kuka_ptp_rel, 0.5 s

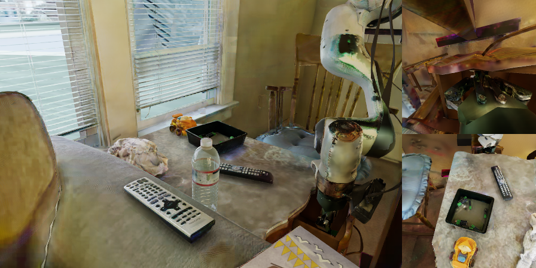R joints -33 78 23 -127 -126 136 115, 256 51 -119, -4 -20 -98, 16 96 -21, 13. Camera 222 786 449, 50 -77 -40, -83 -55 2

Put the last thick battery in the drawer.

PTP_REL {A1 0.94, A2 -0.13, A3 -0.41, A4 0.47, A5 0.90, A6 0.69, A7 -0.39}
GRIP(28.4)
